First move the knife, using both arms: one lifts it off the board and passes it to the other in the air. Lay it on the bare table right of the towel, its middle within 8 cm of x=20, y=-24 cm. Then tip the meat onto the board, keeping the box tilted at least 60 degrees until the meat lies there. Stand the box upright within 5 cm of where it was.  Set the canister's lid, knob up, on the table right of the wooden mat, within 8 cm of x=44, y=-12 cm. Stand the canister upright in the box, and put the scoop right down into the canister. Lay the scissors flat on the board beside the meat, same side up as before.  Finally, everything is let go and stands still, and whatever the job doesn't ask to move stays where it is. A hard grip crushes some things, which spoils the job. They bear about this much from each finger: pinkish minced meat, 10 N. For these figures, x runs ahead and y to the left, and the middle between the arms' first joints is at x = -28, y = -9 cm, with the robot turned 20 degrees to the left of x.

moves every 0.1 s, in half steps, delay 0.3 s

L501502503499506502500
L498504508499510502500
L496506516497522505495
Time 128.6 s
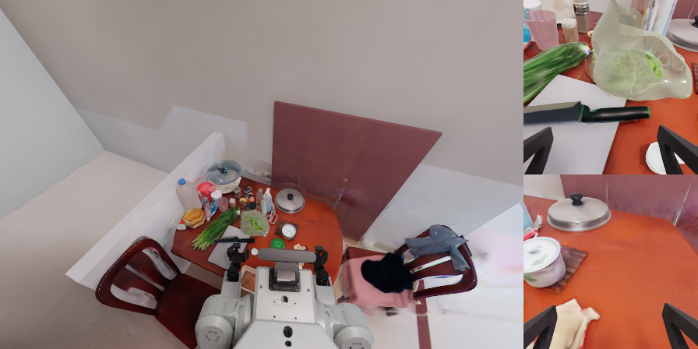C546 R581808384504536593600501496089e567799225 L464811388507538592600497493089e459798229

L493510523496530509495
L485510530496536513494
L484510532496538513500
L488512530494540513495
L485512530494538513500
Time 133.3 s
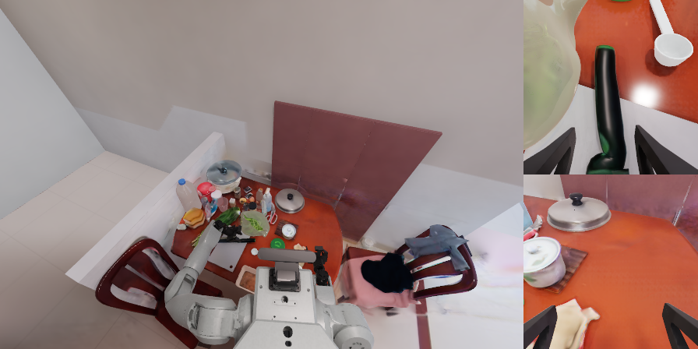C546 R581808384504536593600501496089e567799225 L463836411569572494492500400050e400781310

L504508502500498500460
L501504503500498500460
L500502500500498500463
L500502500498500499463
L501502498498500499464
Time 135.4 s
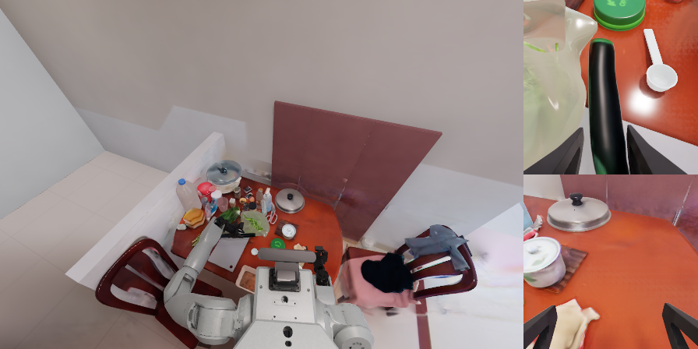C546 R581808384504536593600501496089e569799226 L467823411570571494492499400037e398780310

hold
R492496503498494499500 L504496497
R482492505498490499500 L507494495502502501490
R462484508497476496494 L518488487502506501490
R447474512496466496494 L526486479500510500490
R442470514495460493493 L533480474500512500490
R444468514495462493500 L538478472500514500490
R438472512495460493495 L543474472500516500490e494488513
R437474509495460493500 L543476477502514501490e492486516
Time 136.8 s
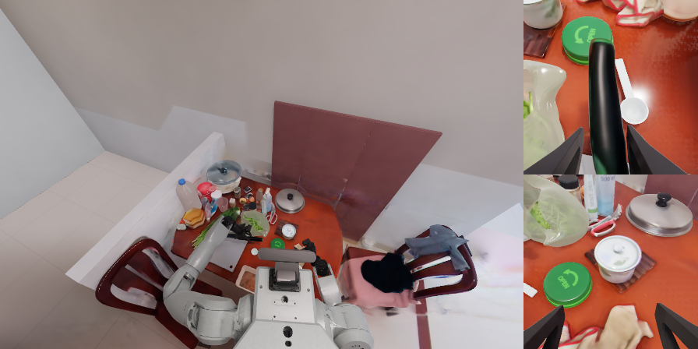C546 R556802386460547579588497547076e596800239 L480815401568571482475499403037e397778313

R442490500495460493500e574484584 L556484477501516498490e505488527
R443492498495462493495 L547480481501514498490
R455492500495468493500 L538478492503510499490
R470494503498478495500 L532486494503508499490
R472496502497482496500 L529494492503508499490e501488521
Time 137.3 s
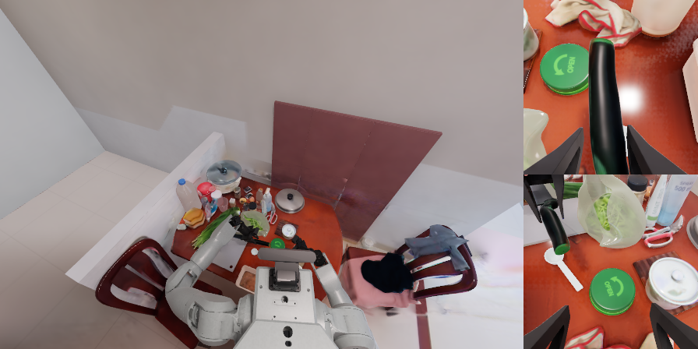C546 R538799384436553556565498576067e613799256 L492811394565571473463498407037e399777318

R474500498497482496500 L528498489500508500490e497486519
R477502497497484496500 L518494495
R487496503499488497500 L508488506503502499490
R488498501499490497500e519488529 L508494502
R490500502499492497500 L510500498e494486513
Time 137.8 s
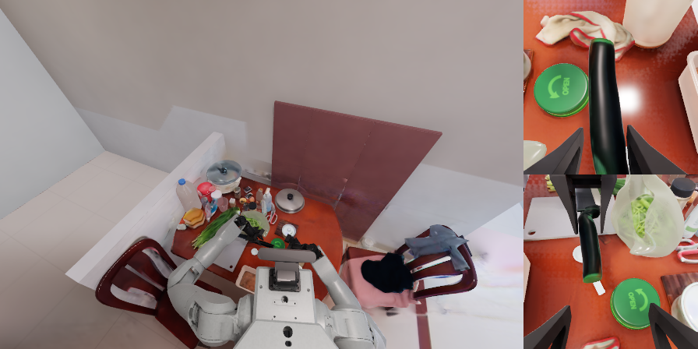C546 R529799382428557541549500587066e620796269 L499809391563571468456498410037e400775322

R491500500499492497493 L509500496e491482513
R490500502498494499493 L507496499502504501490
R488500501498492499500 L504494506
R491500500 L505496503
L504502500
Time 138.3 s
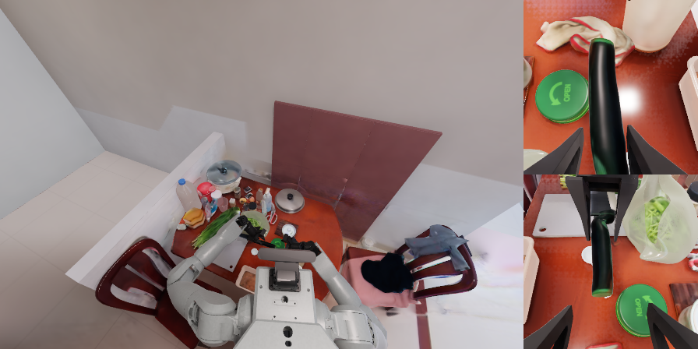C546 R526798382426558534542500591059e622795275 L501808391562571468455499411037e399773324

L503504499e496494504
Le496494504
hold
L498498504
hold
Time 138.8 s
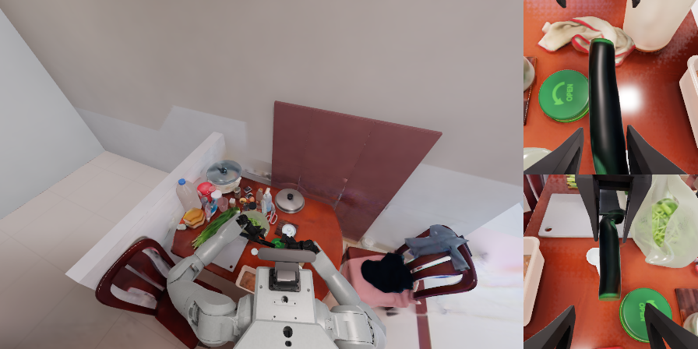C546 R524798381425559531539501592059e623794277 L502807391562572467454499411037e399773325

L499504497
L499504497
hold
hold
hold
hold
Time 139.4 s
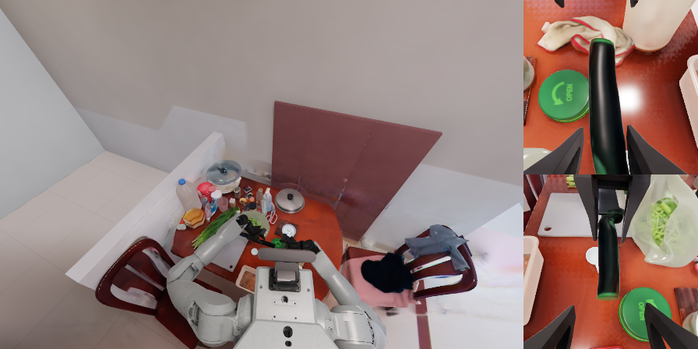C546 R524798382425559531539500592059e623794277 L501807391562572468454499411037e399772325

hold
R489510504
R476520508
R470524512500498500500
R465518512
R473512513
R479510512
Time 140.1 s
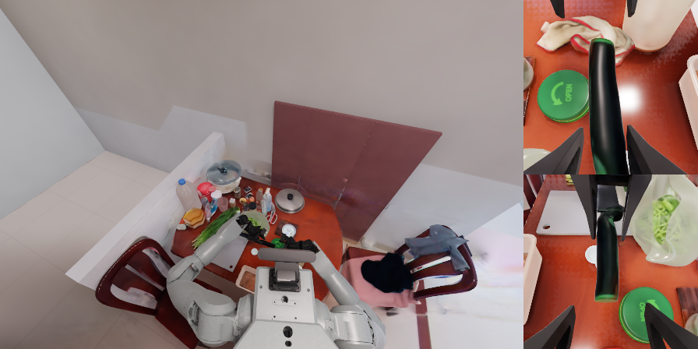C546 R522802382425559530538501593059e621795279 L501807391562572468454499411037e399772325

R483510507502498501500
R484508505
R487506507502500501495
R486506506500500500495
R484508505e496500512
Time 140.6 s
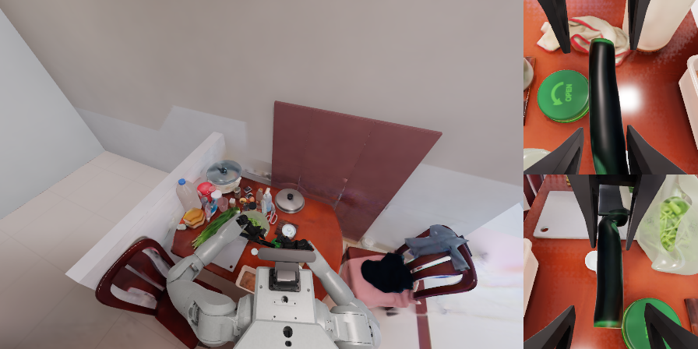C546 R517805384425559529537501593059e618797281 L501807391562572468454499411037e399772325

R487506505e499500511
R494500504502500501460
R497498501502500501460
R499500502500500500460
R498500499500500500473
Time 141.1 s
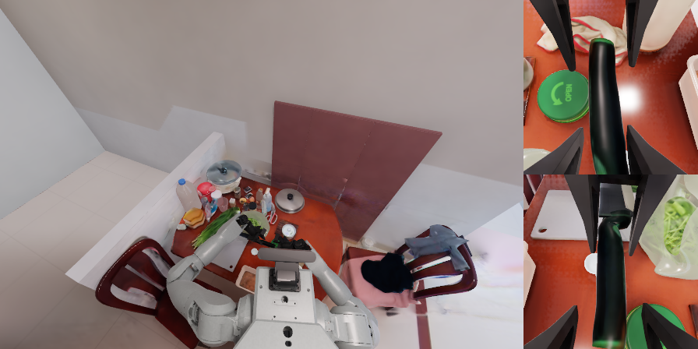C546 R514807385425559529536501593047e617797283 L501807391562572468454499411037e399772325

R498500499500500500473
R500500500500500500473
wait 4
L500500500500500500527
L500500500500500500527
L500500500500500500525
L500500500500500500506
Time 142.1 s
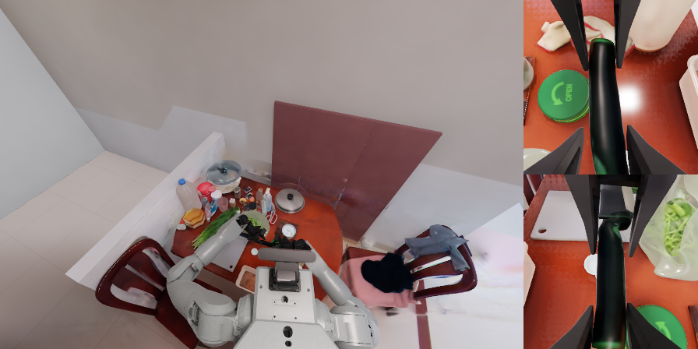C546 R514806385425559529536500593028e617797283 L501807391562572468454499411037e399772325

hold
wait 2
L496488498
L492476498
R507498499 L482452496
R514498498 L474436494
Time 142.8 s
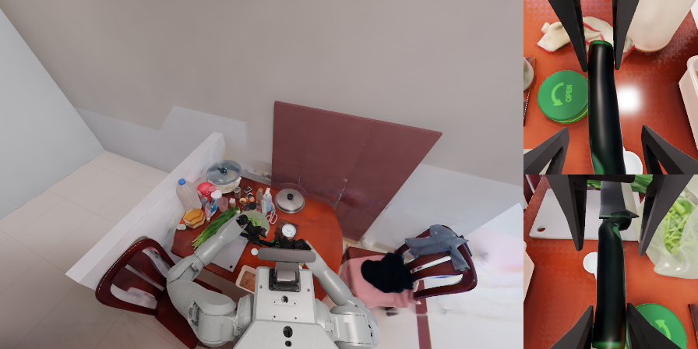C546 R515807385425559529537501593028e617797283 L502807391562572468454499411062e398772325

R516498499 L478448496e468462506
R537500498 L485464499e473466509
R553498493 L487472498
R572498491500504500490 L491480500
R578502492499506497490 L496492498
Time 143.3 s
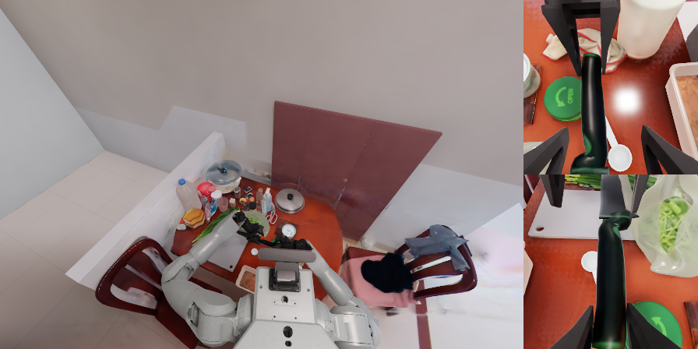C546 R517806386425559530537500593028e619796282 L498796390562571468454500411062e394767325

R574504486498508499490e546474456
R571506484498512499490 Le492484507
R572506482498518499490 Le489482508
R571508479498520499490 L496498504
R569510474498524499490 L499496506
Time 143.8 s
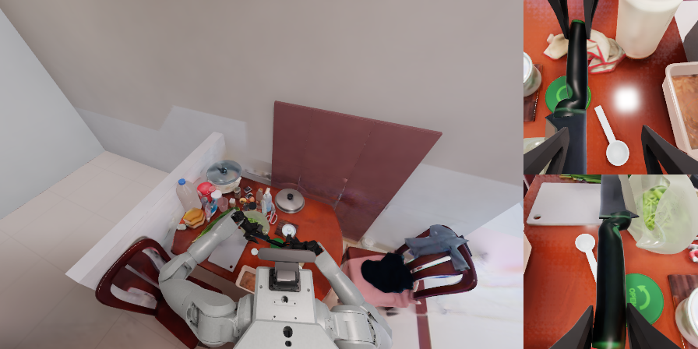C546 R533805384426558533541500591028e628791274 L497794389562571468454500411062e392764326

R569510474498526499490
R567512473496530500490
R563512471495530502490
R563512471497532501490e489488419 Le492484507
R560512469498530504490e484490420 Le490484506
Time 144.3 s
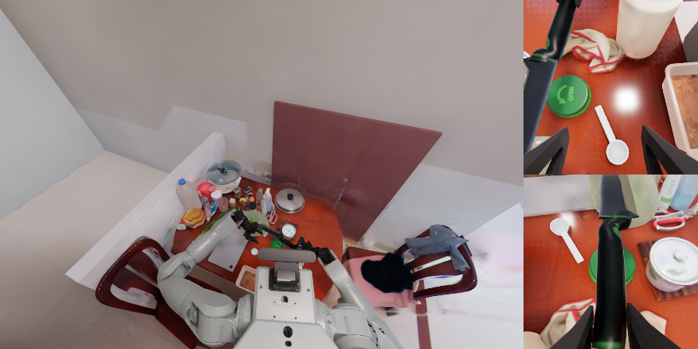C546 R551805381435559549559499581028e631788257 L496793390562572468454500411062e390762327

R557516466497530501490 L495496502
R557518470497532501490 L496496503
R546520462496532503490
R544524461498532504490 L502506496
R541530458499532502490 L497508492
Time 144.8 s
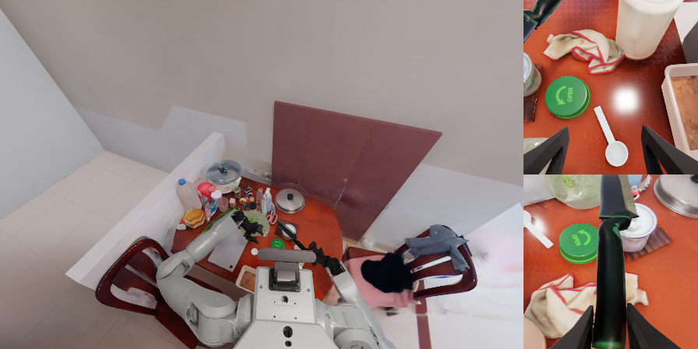C546 R569807376451559565579498561028e628786238 L497793390562571468455500411062e390761327

R537532456499532502490e444490423 L492508489499500502500
R533536452497532501490e439486425 L484520474497498505494
R529538450497532501490 L478530460495496506494
R524542447499532502490 L472542448492496507493
R521544444499532502490 L467548446491496509500
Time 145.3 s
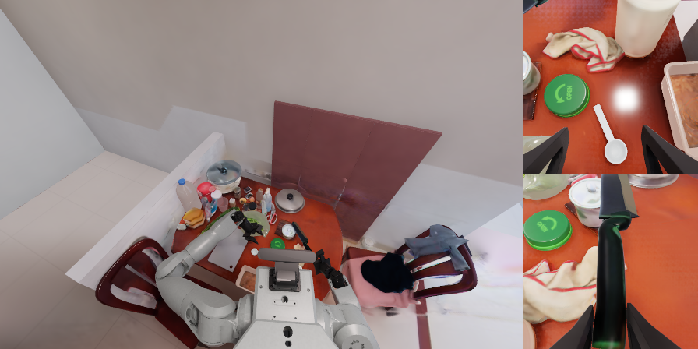C546 R580813368470559575593499537028e614785220 L496794389562572468454500411061e388760326

R522546442499532502490 L467546446494494508494
R524546443499534502490 L467544446494494508500
R523550444499532502490 L465544445493496510495
R521554444497530501490 L467546446493496510500
R520556452497524501490 L470542447494494508495
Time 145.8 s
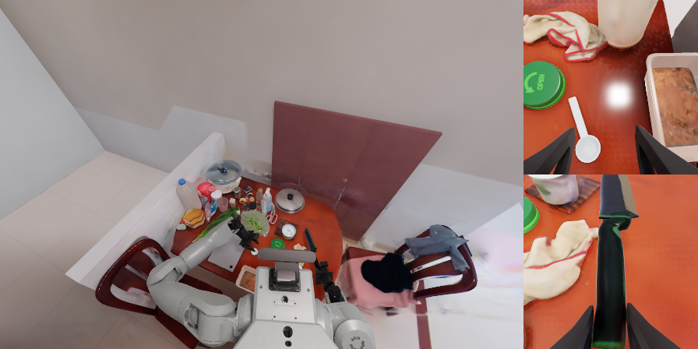C546 R586822356491558581599500511028e596782204 L489802378559574467457494410050e382758318

R515552461497518501490 L472538453494494508500
R512540472498512499490e455494487 L478530462495496506500
R509532482500506500490e465498494 L483524471496498504500
R506530487 L487518476
R508528488498502499490 L488518479496498503500
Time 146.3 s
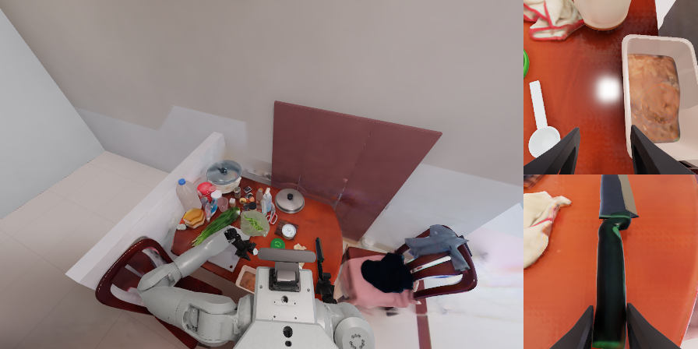C546 R591833345508559580599501490028e581778196 L482811367555576466461487409043e376755310

R509524491 L490516479
R505516494 L493512483498498504500
R505514494501502498490 L494510486
R505514494e482502500 L494510486497498501493
R504518493e481502502 L494512486497498501493
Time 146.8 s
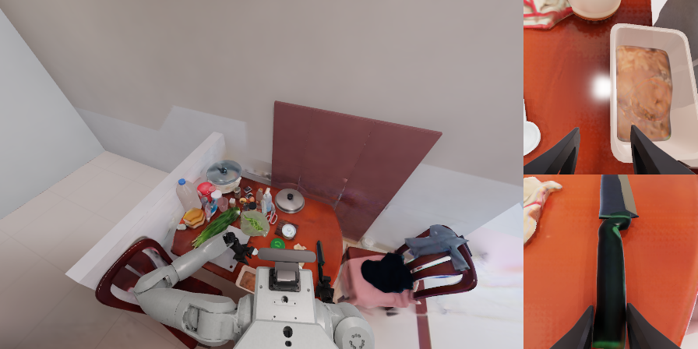C546 R591839343509559580599502487028e576778195 L479815363554577466463485408043e374753307

R504520493 L492512485
R502512496 L496508489
R503506499498500499518 L499504493
R503506499498500499518 L501502494
R502506496498500499517 L501502494
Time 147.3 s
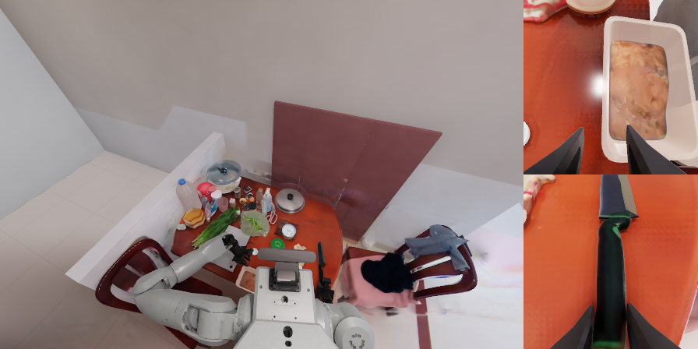C546 R592842342511558581599501486028e574778195 L478817361553577466464484408036e373752305

R502504496 L500502496
R501504498
R501504498
R501504498
hold
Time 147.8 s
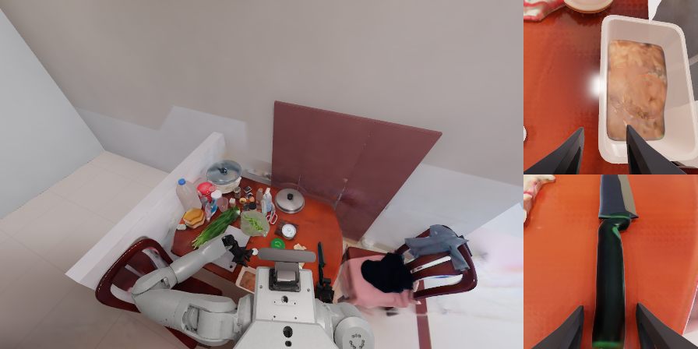C546 R593842342511558581599501486044e574778195 L478817360553577465464484408036e373752305

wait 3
R500486500 L501516498
R500472500 L504532497
R500444500 L506548492499500502500
R500426500 L508556493
R499438497 L513544493
R496454498e479492492 L512536495
R497466496e476494495 L510532494
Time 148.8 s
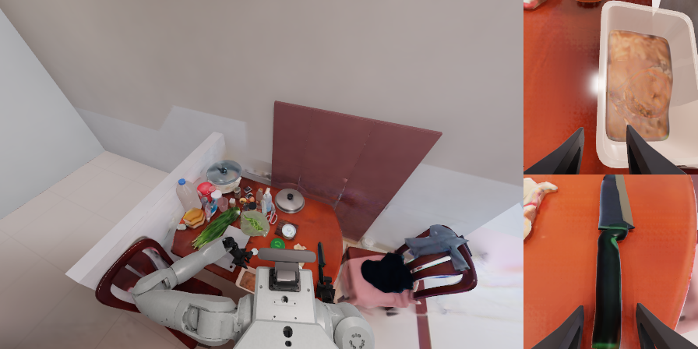C546 R593836342511559580599500487044e574777194 L477823359552578466465483408036e373754304

R499478497 L508520497501498498464
R498488499 L506510496500500500464
L503502499500500500478
hold
hold
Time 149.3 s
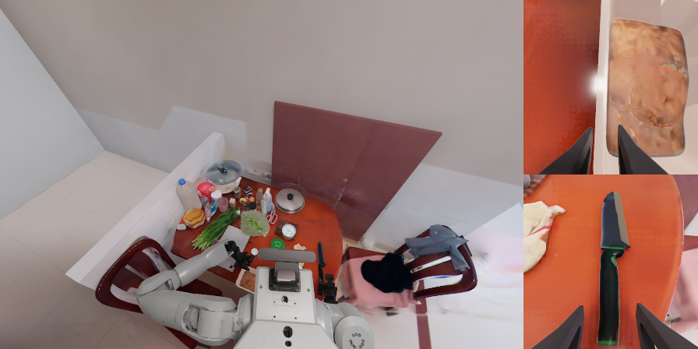C546 R593826342511558581599501486044e571775193 L479831357553578466466483408013e375757304

hold
L501488503
L502478501
L500468500
L503458499
L502456501
Re486502502 L500462504
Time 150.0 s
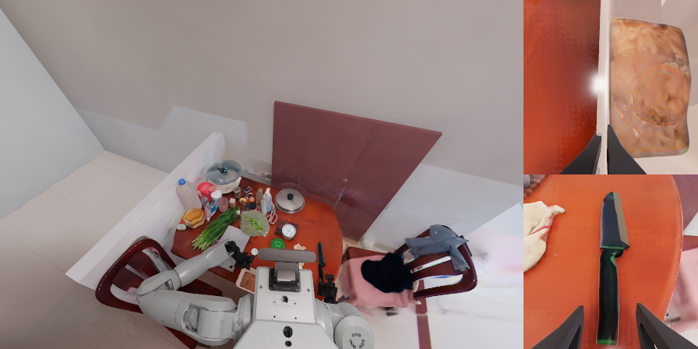C546 R593826342511558581599501486044e571775192 L480830357553578466466483407004e375757303

Re486502502 L501468503
L500476500
L502476501
L502476501
L503472499
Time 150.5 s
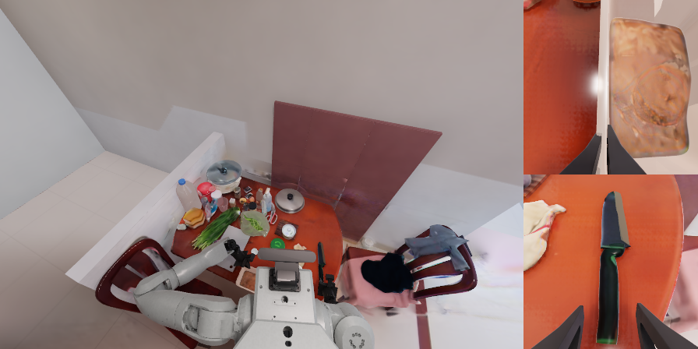C546 R593826342510558581599501487044e570775192 L480824357553578466466483408004e374755304

L502472501
L502478501
L502484501
L502488501
L502488501
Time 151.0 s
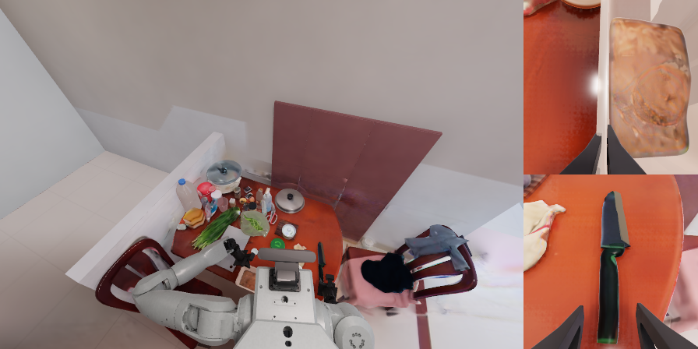C546 R593826342511558581599501486044e569775192 L480821357553578466466483408004e373754304

L502488501
L502490501
L500494500
hold
hold
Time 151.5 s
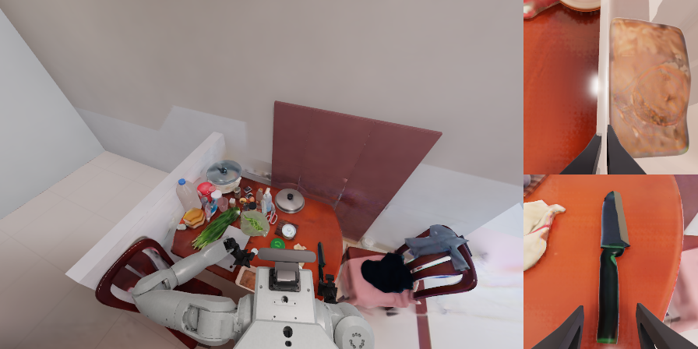C546 R593826342511558580599501486044e569775192 L480820357553578466466483408004e373753304

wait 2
L493498505503498499496
L485498513503496499496
L467496526507488499496
L454496535510484498496
L441494542512482499496
L434498539510480498496
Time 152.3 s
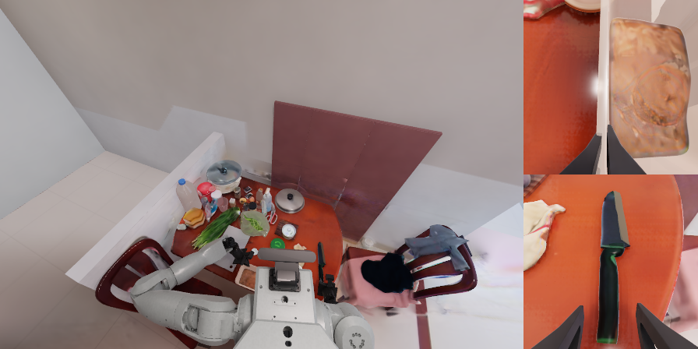C546 R593826342511558580599501486044e569775192 L478819359554578468468484407004e372751303

L437498540512480499496
L436498540512480499496
L437498540513480500496
L438494543514480498496
L436494540517478502496
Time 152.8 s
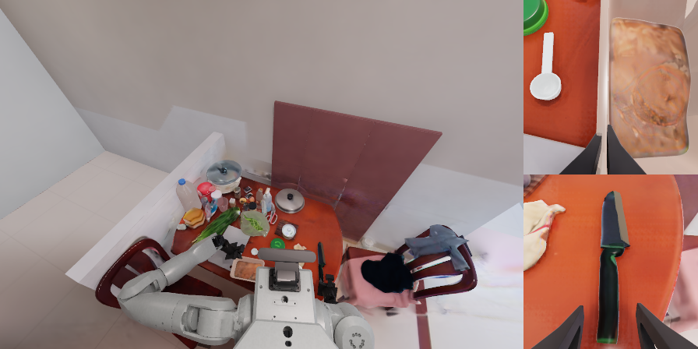C546 R593826342511558580599501486044e569775192 L465816370560579486484495401004e366742298

L435490541520478501496
L436488540521478502496
L436488540523478503496
L437488540524476505496
L438486539524478505496
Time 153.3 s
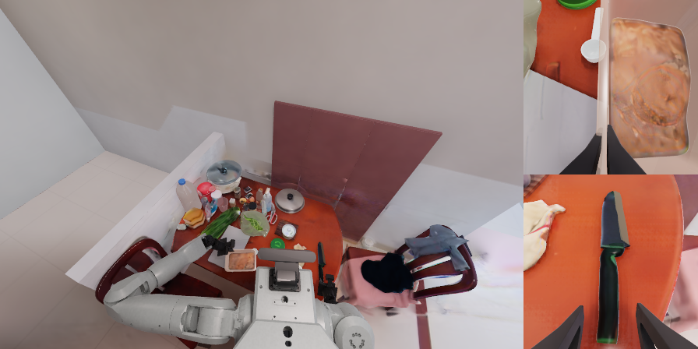C546 R593826342511558580599501486044e569775192 L451814381561579509503509400004e361730293

L446486538527478504496
L446488536528478507496
L451492531529478510496
L455496527529478510496
L459496529530476512496
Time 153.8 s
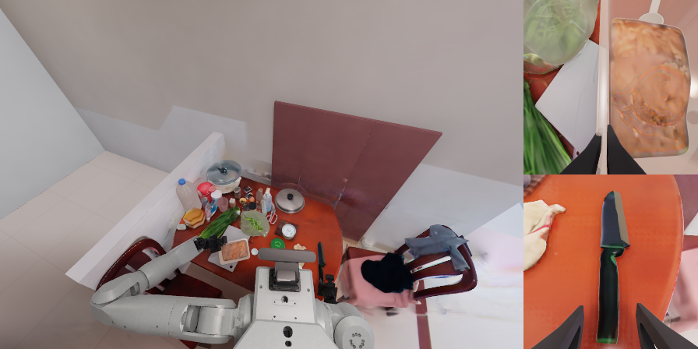C546 R593826342511558580599501486044e569775192 L437811391553576538523530408004e358719289

L460496527529476514496
L468496524530478515496
L471498523530478515496
L479500521530478517496
L484502519529478519496
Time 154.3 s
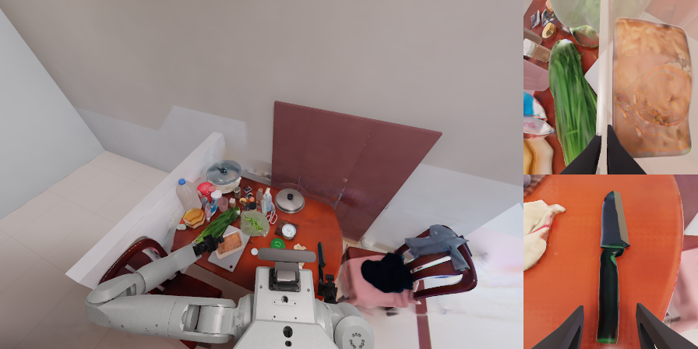C546 R593826342511558580599501486044e569775192 L425810399532567567539556427004e357715287

L501504512529480519496
L507506508530480521496
L507506508530482521496
L509506509530482521496
L511502505530484524496e524590487
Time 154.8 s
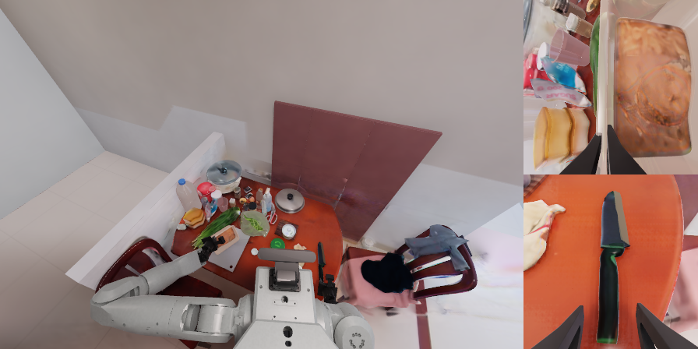C546 R593826342511558580599501486044e569775192 L419810403507555583540575447004e358721287

L515500501532486525496e529592483
L521498490535490529496e530590479
L528510476531492531496
L537510469528498529496
L539492475531502531496
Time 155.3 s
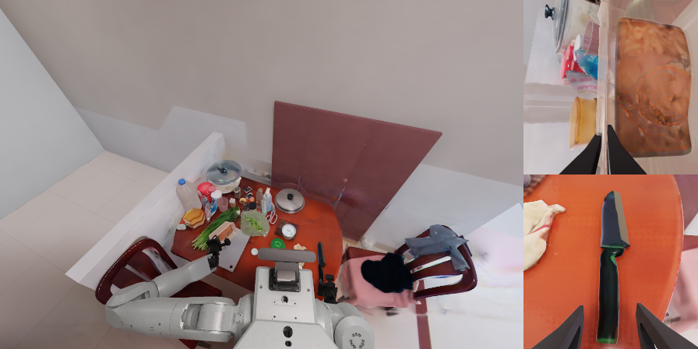C546 R593826342511558580599501486044e569775192 L421810404486533593529591472004e362738286

L536490478533502532496
L535494475532502534496e539574461
L536496473532502534496e546576453
L540498469534502535496e550576453
L537510465528502529496
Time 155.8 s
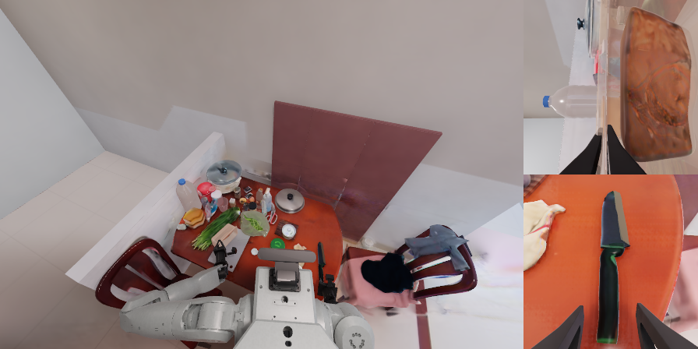C546 R593826342511558580599501486044e569775192 L429812398479506598503600495004e371756281

L523514476522500524496
L501500498519502521496
L486490511516502517496
L490496506508502511496e517518475
L491488509509502509496e520522470
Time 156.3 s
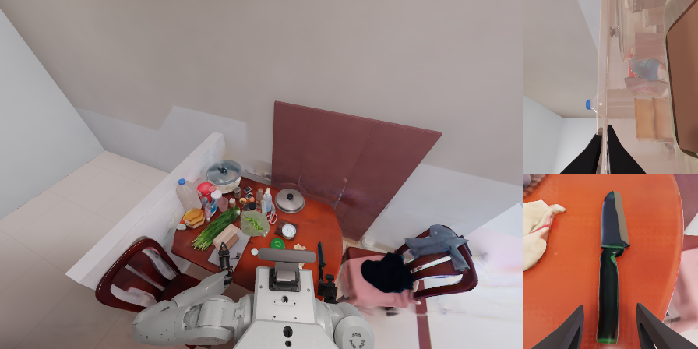C546 R593826342511558580599501486044e569775192 L434812394480482596481597514004e379768274

L490486506510502507496
L501512494
L496510498e517516475
L492504503502502505496e522522469
L498506495
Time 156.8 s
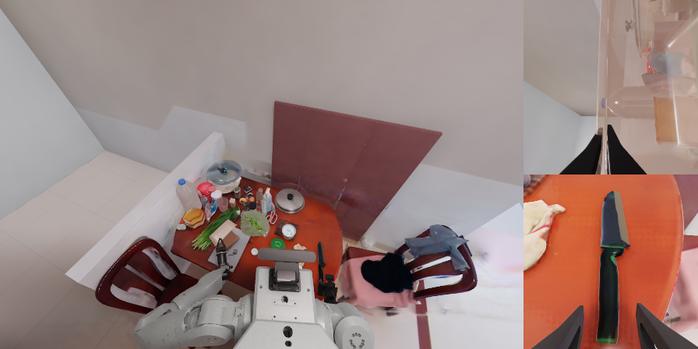C546 R593826342511558580599501486044e569775192 L430809399482474595475594521004e382772271

L505516489501502503496
L501510494e521518475
L498504499e526524470
L503506495
L513516487
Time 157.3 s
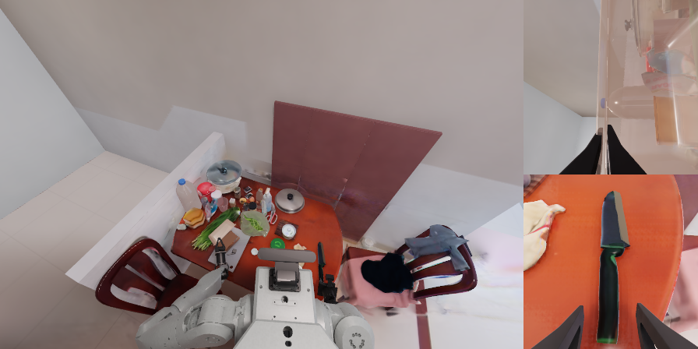C546 R593826342511558580599501486044e569775192 L427808400482473595474594522004e384774267

L510512489
L506506492
L505504494
L504506496
L504504497
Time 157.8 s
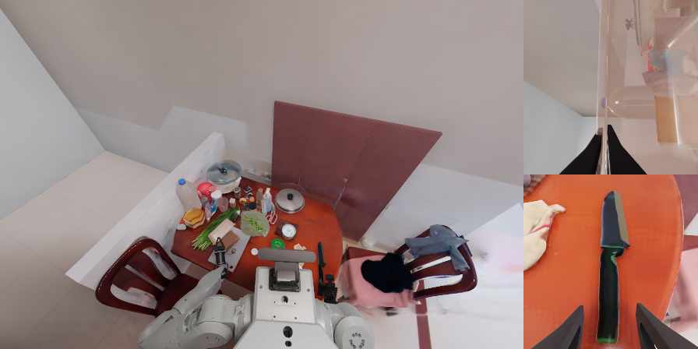C546 R593826342511558580599501486044e569775192 L427808401482472594474594523004e387777264

hold
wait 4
L495494502498504499496
L491488504494506495496
L479474510485512486496e473468482
L469454518480516481496e455446482
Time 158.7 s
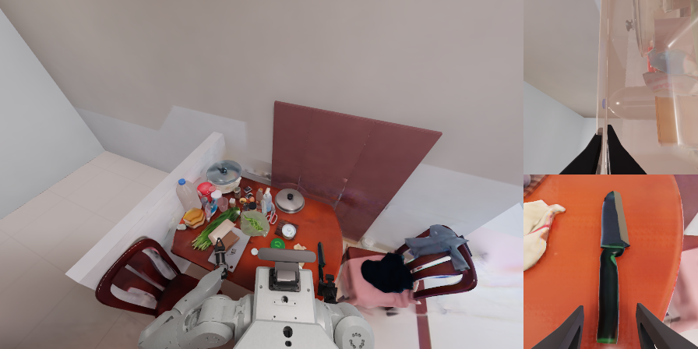C546 R593826342511558580599501486044e569775192 L427809400483472595473594523004e387776264

L471450513478520480496
L481466506473522478496
L487476498470522479496
L491480496471522481496
R496496507 L504492488470524483496
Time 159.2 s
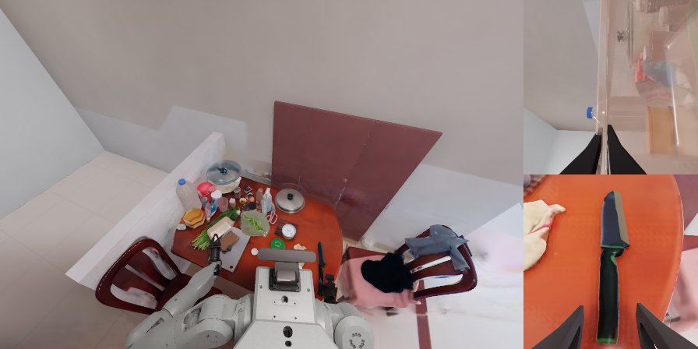C546 R593826342511558580599501486044e569775193 L422802404492488599491599511004e378766262

R493490514497498501500 L508502484468522484496
R488478534496494500500 L512506479468522484496
R480464553496490498500 L514504480468522484496
R477456564498488499500 L521508475467522486496
R478454567498488499500e521552562 L529512470464524487496
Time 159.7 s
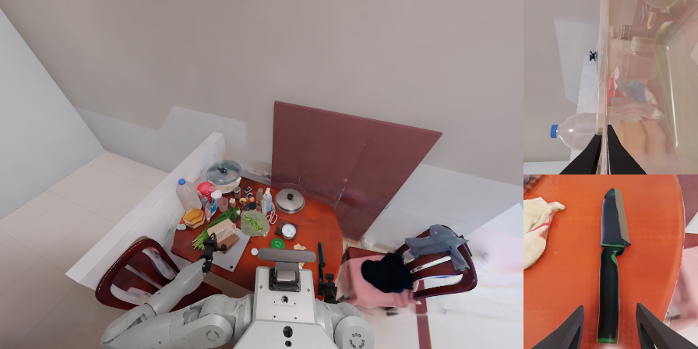C546 R592826343510561579599501487044e570777194 L421798403510514599509598485004e366745264

R478456567496490498500e521554566 L542516461461526485496e496482476
R475456568496490498500 L551516456456526485496e505506462
R475456568496488498500 L552506454462522486496
R478458567496490498500 L552514454464518487496
R475462568496490498500 L552514459463520488496e506518492
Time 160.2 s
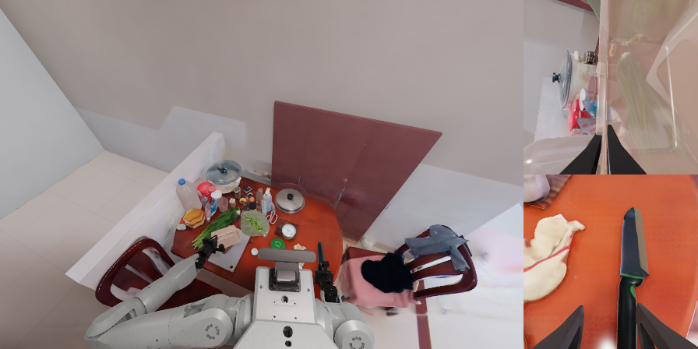C546 R586818356504565576600500495044e575787207 L427799398531538587514589457004e360732266

R469466567496488498500 L553504466467522490496e509528496
R472472564496488498500 L554492478470520489496
R474480565492486494500e738482627 L556496477469518491496
R464482576489484495500e738474659 L561506472468522497496e492490556
R453478590487482496500e724472687 L563506476469522500496e492488565
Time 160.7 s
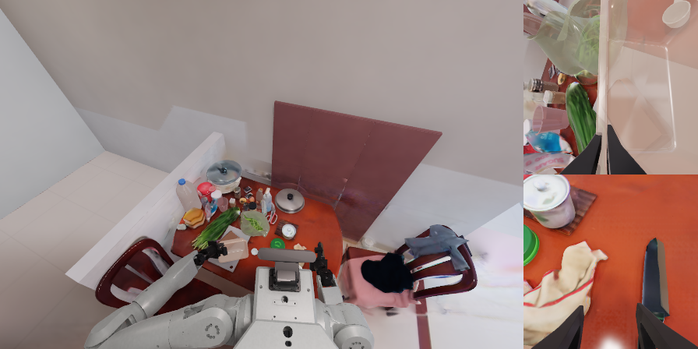C546 R579810370497567574600501503044e586797225 L439803387549559564513568428004e361734263

R454480598486482493500e704468704 L555504485474516498496
R469486581487486491500e678460678 L547504486476514499496e497494556
R485488562489490490500e652454645 L532496494483512503496e498498544
R485490566489488490500e613464641 L530494499486510502496e504514533
R496492549493492492500e588464606 L530496497484510501496
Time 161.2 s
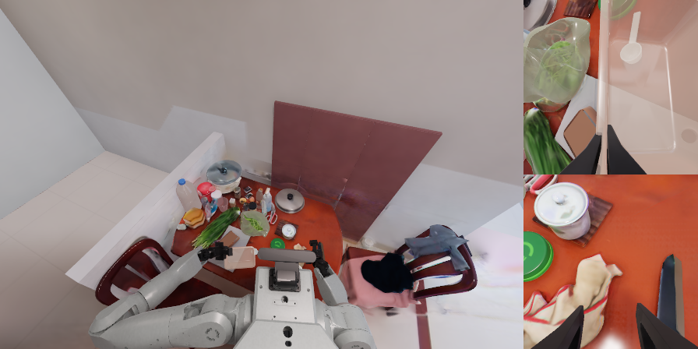C546 R572808379492570571600502510044e611795241 L451806379559569542505549413004e360733272

R502492537496496494500e567466576 L526498497487508500496
R489492544498494495500e539482575 L528498498487508500496e514542516
R494496530 L532500498487508498496
R479498543498494499500 L536504495485510499496
R483498525e520486550 L532502498487508500496
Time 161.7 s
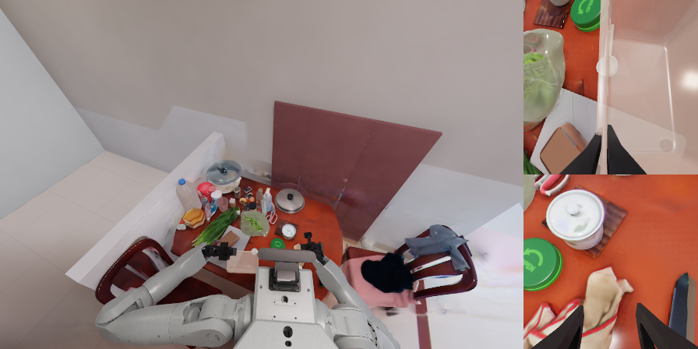C546 R568807388490574566599499516044e630790264 L458808376562575525495536407004e362737279

R471500539495494502500e520484572 L535504497484508501496
R492494530 L530504497486508502496
R492490552500496496500 L536510495482510500496
R488494534e518480554 L529508496487508500496
R468502538496494500500e514478570 L535514497483510503496
